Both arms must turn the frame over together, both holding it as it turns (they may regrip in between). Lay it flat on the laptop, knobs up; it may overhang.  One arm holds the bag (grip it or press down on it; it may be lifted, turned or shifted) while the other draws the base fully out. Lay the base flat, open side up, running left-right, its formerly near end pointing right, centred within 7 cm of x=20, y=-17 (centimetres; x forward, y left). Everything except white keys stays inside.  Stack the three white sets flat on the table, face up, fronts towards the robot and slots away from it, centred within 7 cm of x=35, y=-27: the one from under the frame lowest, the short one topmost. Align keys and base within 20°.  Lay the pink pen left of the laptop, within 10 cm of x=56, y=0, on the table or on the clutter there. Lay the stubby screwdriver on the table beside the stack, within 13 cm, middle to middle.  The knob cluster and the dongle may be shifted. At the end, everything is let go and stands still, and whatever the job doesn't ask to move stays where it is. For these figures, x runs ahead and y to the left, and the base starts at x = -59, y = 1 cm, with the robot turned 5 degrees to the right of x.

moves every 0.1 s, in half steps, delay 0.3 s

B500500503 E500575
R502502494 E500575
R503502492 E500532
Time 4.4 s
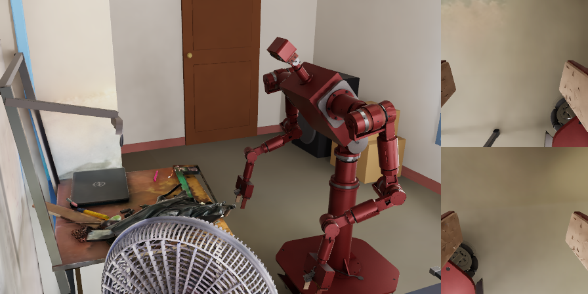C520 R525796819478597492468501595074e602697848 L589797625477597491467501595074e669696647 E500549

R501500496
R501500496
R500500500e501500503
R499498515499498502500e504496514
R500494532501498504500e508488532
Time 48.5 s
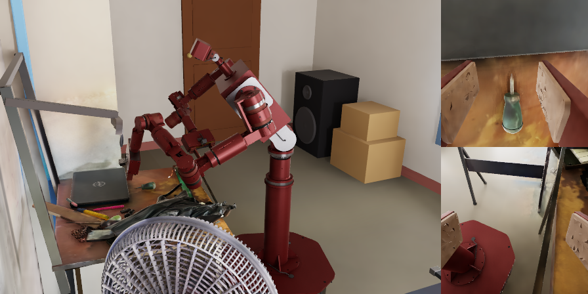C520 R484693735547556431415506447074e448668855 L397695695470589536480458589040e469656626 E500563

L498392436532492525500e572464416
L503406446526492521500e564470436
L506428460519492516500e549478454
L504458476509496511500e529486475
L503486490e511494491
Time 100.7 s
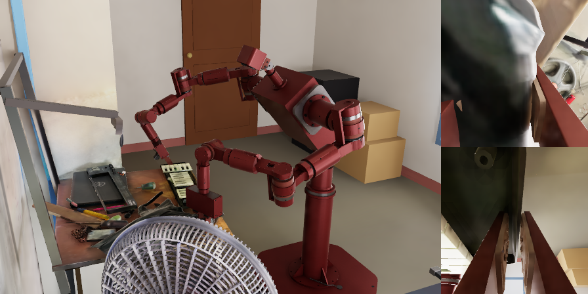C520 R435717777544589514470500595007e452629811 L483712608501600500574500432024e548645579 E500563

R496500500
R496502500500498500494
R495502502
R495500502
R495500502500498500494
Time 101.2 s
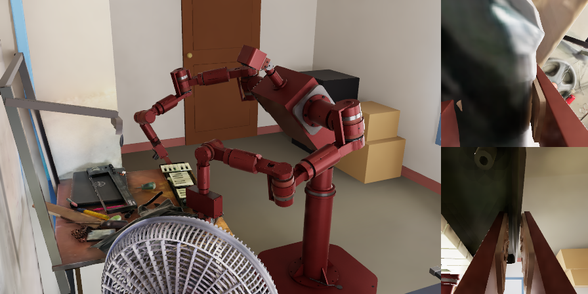C520 R433717777544588515469500595007e452629810 L483712608501600500574500432024e548645579 E500563

R495500502
R496500500
R497500501e502510501
Re501510503
hold
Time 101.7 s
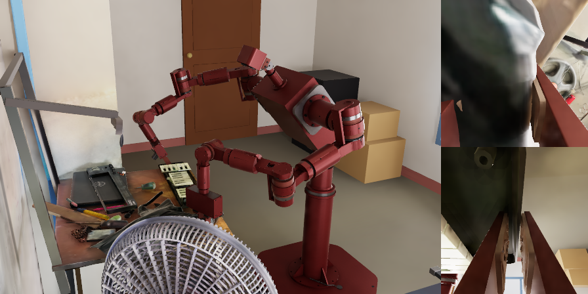C520 R432717777544588515468500595007e452629809 L483712608501600500574500432024e548645579 E500563

hold
R500500500500498500540 L498500499500498500525
R500498500500498500540 L498498499500498500525
R500498500500500500540 L500496500500500500514
R500498500500500500528
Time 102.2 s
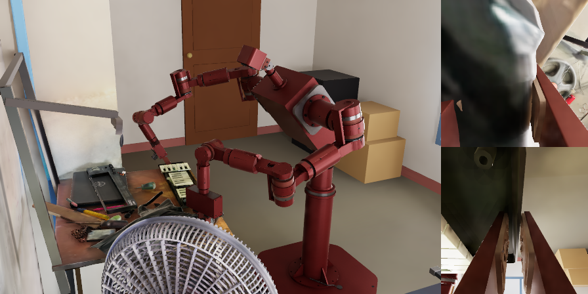C520 R432717777544588515467500595016e452630809 L483712608501600500574500433029e548645579 E500563

R500496500500500500513 L500488500
R500496500 L500480500
R500496500 L500476500
L498476499
R500486500 L498474499
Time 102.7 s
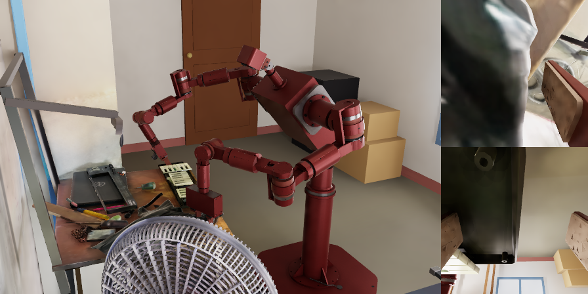C520 R432717777544588515467500594074e452630809 L484710608501600500574499433048e548644579 E500563

R500474500 L500472500
R500470500 L500470500
R500472500 L500470500
R500476500 L497476501
R499474502 L497476501
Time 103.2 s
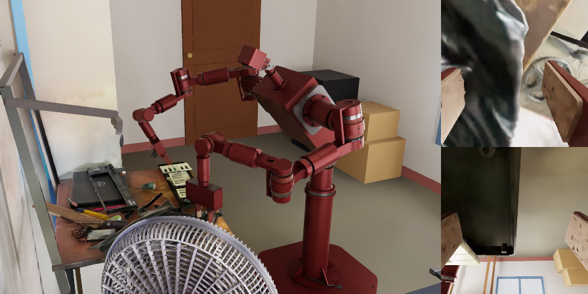C520 R432713778544588516467500594074e452629810 L484704608501600500574499433048e547641579 E500563

R500472500 L500474500
R500472500 L500474500
R500470500 L500474500
R500474500 L498478499
R500488500e500504504 L498488499
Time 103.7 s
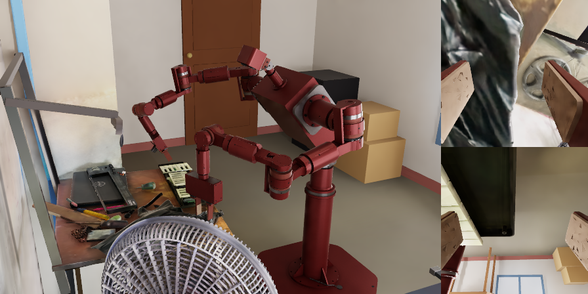C520 R432707778544588516467499594074e452625811 L484697607501600500574499433048e546637578 E500563

Re501508503
hold
hold
hold
Re500500500
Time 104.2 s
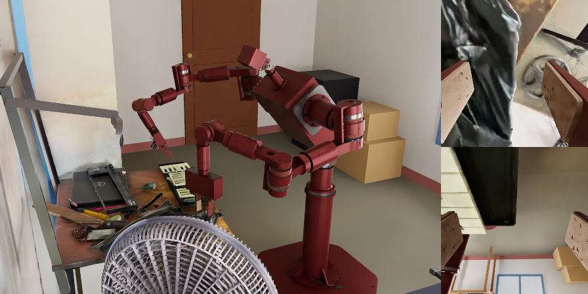C520 R432702777544588515467500594074e452624813 L484694607501600500574499433048e546635578 E500563

R506502501501506498500e501500503
R511504500502514496500e501500507
R516508498502522495500e500500509
R520510498503528493500e501502512
R523510497504534491500e503502514
R527510494507538490500e503502514
R529510493508544486500e504502517
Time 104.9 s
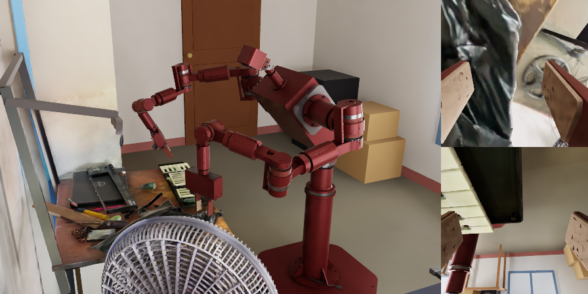C520 R435703777548587511479499598074e452624814 L484694607501600500574499433048e546635578 E500563

R529510493509548484500e503502519
R528508490512552483500e504500521
R527504488513556480500e506500522
R525502487514558478500e505500524
R522500485515560476500e506500527
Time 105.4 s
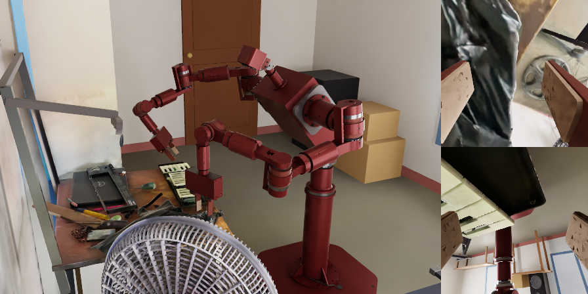C520 R442706775560580495519492598074e453624818 L484694607501600500574499433048e546635578 E500563

R515498485516562472500e507502525
R509496484520564469500e507502525
R505494485520562469500e507500525
R498490484519562467500e508498526
R493488486518562464500e507500525
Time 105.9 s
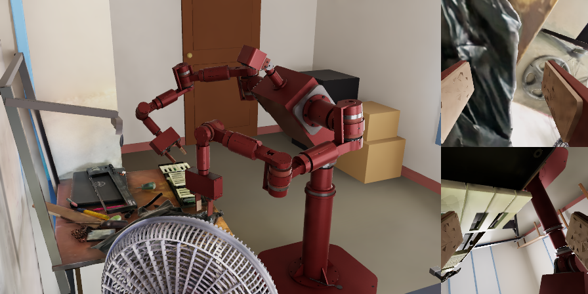C520 R448706771567567469564467569074e454625825 L484694607501600500574499433048e546635578 E500563

R486490487519560462500e507500523
R481488489517558462500e508500521
R475488491514556463500e507498523
R472488494514552463500e508498521
R469488497514550463500e508498521
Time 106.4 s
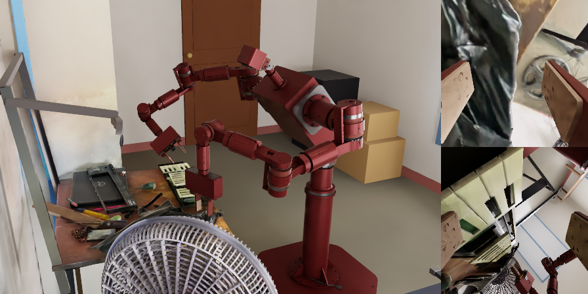C520 R446703766562553442573434517074e456624831 L484694607501600500574499433048e546635578 E500563

R467490501512546464500e507498518
R468490503508542466500e506498516
R470490504507536470500e506498516
R470492504507532475500e505498513
R474494504506526476500e506498511
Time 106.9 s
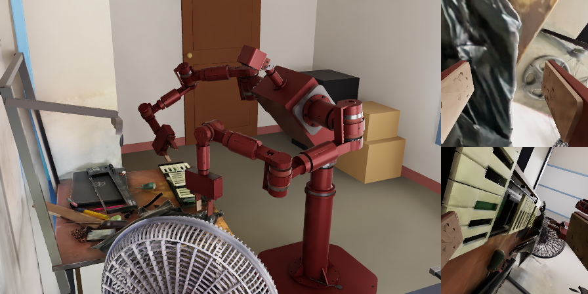C520 R438700765546542422543413478074e458624836 L484694607501600500574499433048e546635578 E500563

R478494506504520482500e503500508
R485496504501516487500e504500506
R492498503501510494500e502500505
Re500500500
hold
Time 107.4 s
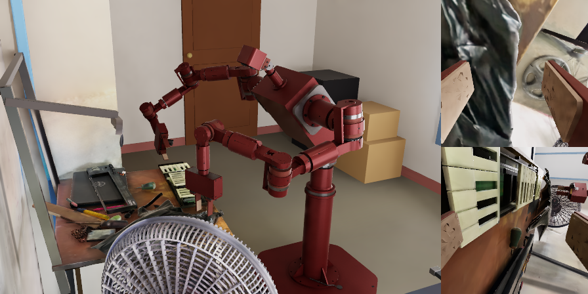C520 R431698766534538414516407466074e459624839 L484694607501600500574499433048e546635578 E500563

hold
hold
hold
R503508499
R506518496
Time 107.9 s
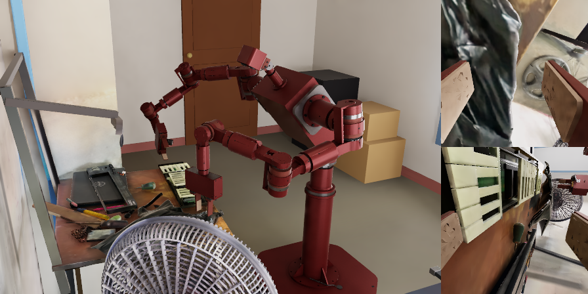C520 R430698767532538413513407465074e460623840 L484694607501600500574499433048e546635578 E500563

R507522494
R507520494
R505512498
R503510497
R502512495
R504512495
R505510493
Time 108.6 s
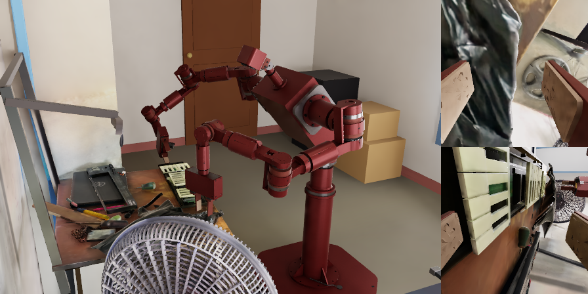C520 R432703767533538413513407464074e460626839 L484694607501600500574499433048e546635578 E500563

R506510492
R504508491
R503506493
R503504493
R502504495
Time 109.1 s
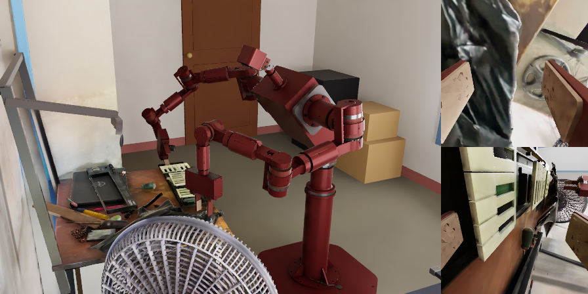C520 R433706765532538413513408464074e459627838 L484694607501600500574499433048e546635578 E500563

R502504495
R502504495
R502502495
R502502495
R502502496
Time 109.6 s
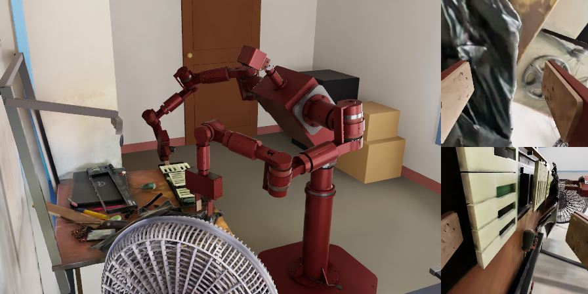C520 R433707764532538413513408464074e459628838 L484694607501600500574499433048e546635578 E500563

R502500496
R502502495
R500502496
R502502496
R502502495
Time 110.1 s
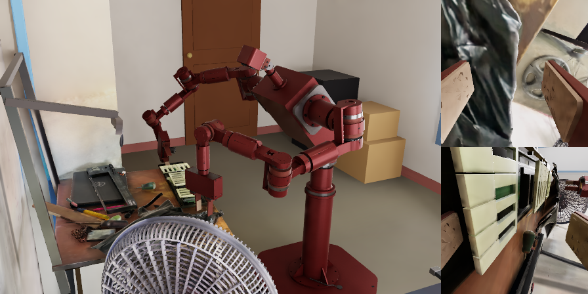C520 R434707762532538413513408464074e459628838 L484694607501600500574499433048e546635578 E500563

R502502496
R502502496
R502502495
R502502495
hold
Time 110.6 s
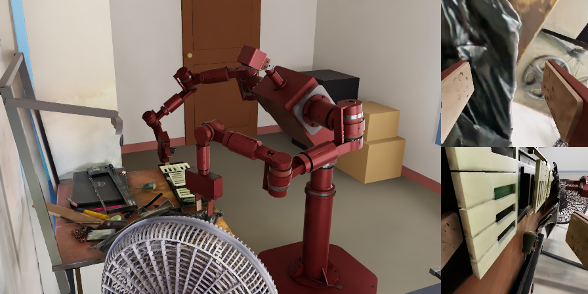C520 R434708761532538413513408464074e459628837 L484694607501600500574499433048e546635578 E500563

hold
hold
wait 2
R500500500500502500460
R500500500500502500460
R500500500500500500460
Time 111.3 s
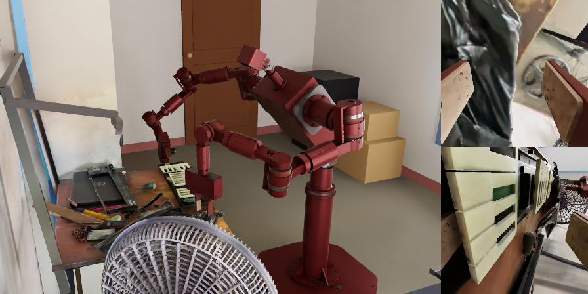C520 R435708761532538413513408464074e459628837 L484694607501600500574499433048e546635578 E500563

R500500500500500500462
R500500500500500500481
hold
hold
hold
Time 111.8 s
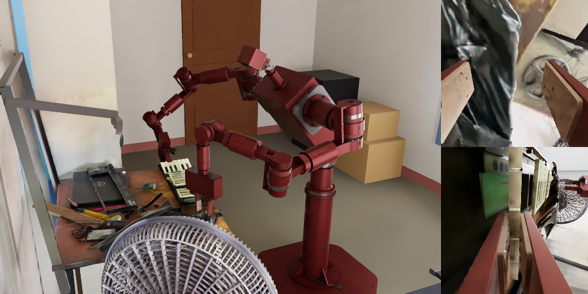C520 R435708760532538413513407465005e459628837 L484694607501600500574499433048e546635578 E500563

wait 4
R497488501
R493476501
R490472502
R492472503
R488476497501516498496
R482478492503532497496
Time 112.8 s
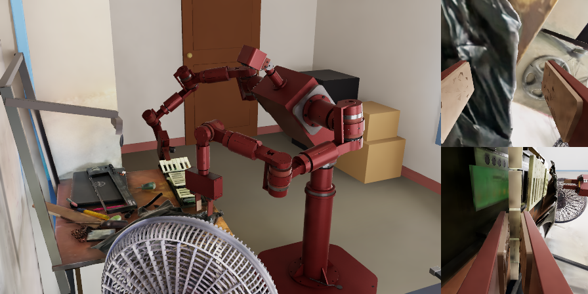C520 R433705760531538413513407465005e459626838 L484694607501600500574499433048e546635578 E500563

R476482490505538498496
R477484488505538498496
R477488488505536498496
R476492485505536498496
R477496483505536498496
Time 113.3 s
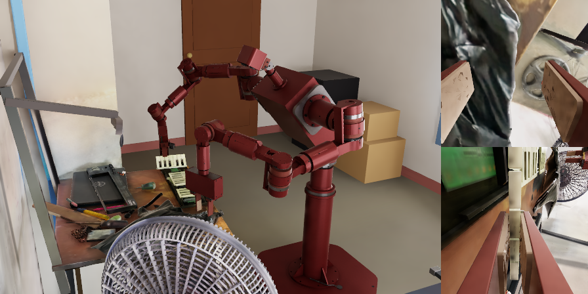C520 R430700758513540409503408460005e463618847 L484694607501600500574499433048e546635578 E500563

R477496483503538497496
R477498483503536497496
R477500483505536498496
R479500482505536498496
R479500482505536498496
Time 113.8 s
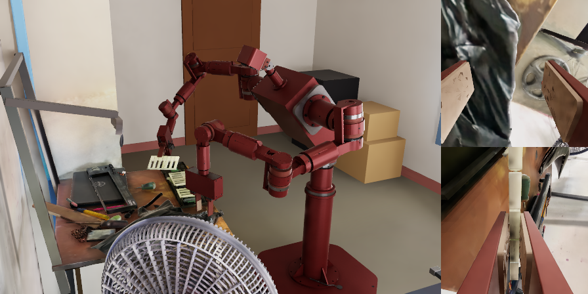C520 R424699754483545412486411457005e469614854 L484694607501600500574499433048e546635578 E500563

R479504482504538495496
R481506483504538495496
R482508486506536496496
R480510485506536496496
R483510484503534497496
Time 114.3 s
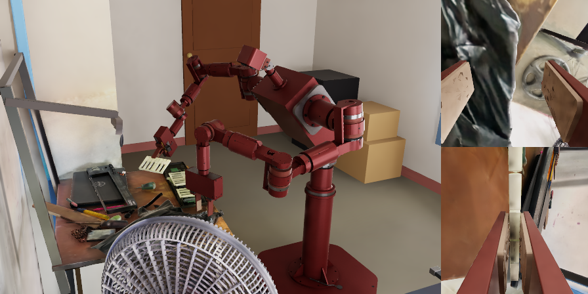C520 R417698748455549425471413461005e471621857 L484694607501600500574499433048e546635578 E500563

R486508483503532499496
R490506489503522499496
R492506488503518499496
R490508489503522497496
R491506485503522499496
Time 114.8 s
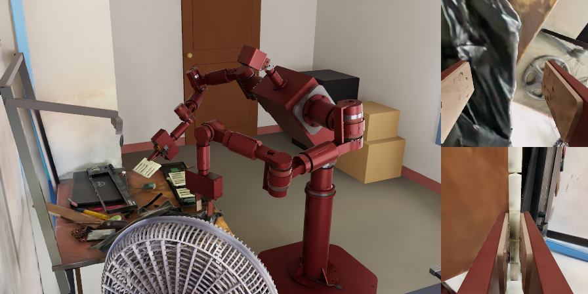C520 R412701745436553445457415468005e469636852 L484694607501600500574499433048e546635578 E500563

R495502491502512501496
R496506494503510499496e486504472
R493508495503516499496e483508464
R492506492503516499496
R495506491501514498496
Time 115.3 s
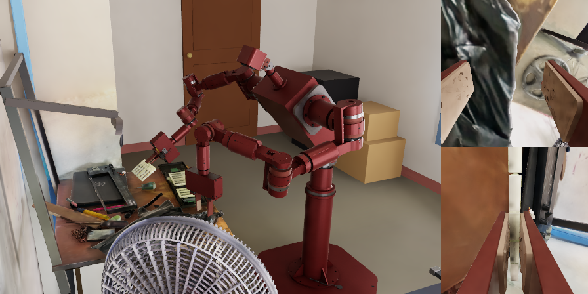C520 R410702743428555457452416474005e465642843 L484694607501600500574499433048e546635578 E500563

R496506494501512498496
R497506497500506500496
R497506497500504500496
R498508499
R499506497
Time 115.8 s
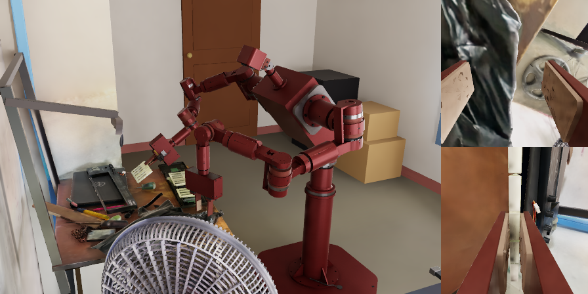C520 R409704741424556467448417478005e463645835 L484694607501600500574499433048e546635578 E500563

R499506497500502500496e492494488
R498504499e492492488
R498502499502502501496
R498504499
R499504497500502500496
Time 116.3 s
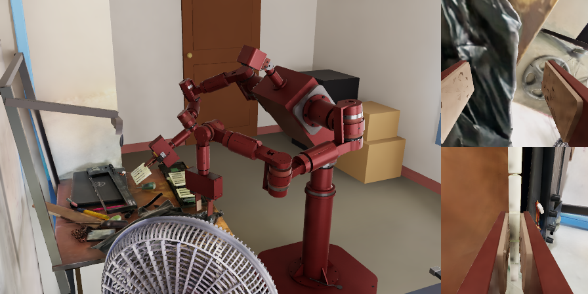C520 R408706741423556469447417480005e462646833 L484694607501600500574499433048e546635578 E500563

R498504499
R501504498500502500496
R501504498
R498504499500502500496
R498504499
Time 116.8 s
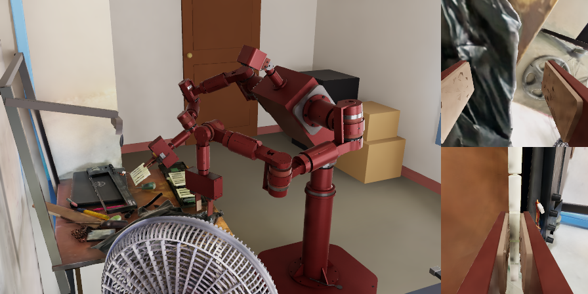C520 R408706741423556471447417480005e461646831 L484694607501600500574499433048e546635578 E500563

R499504497500502500496
R498504499e493494490
Re494492493
hold
hold
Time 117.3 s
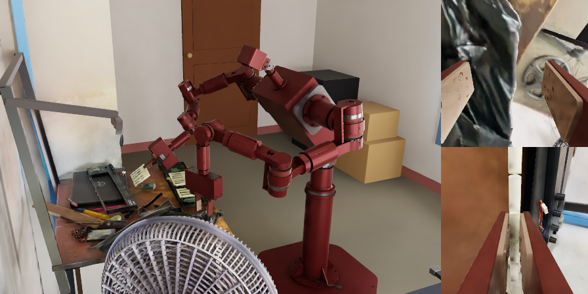C520 R408708740422556472447417481005e461647830 L484694607501600500574499433048e546635578 E500563

hold
R500502500500502500540
R500504500500502500540
R499504497500500500540
R498504499500500500529
